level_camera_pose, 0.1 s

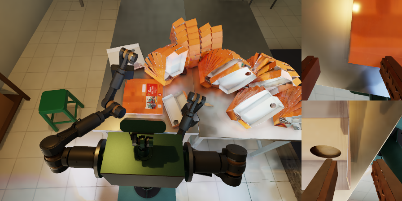R 235 1115 477, -25 97 -7, 28 0 -96, 23. L -195 952 712, -14 99 0, 99 14 5, 40. Camera 1195, 0 86 51, 100 0 0
R559779369475597493528500404023 L451738428486599500599514505040

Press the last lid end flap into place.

R558779369476597493528500404022 L451739428486599499599514506041
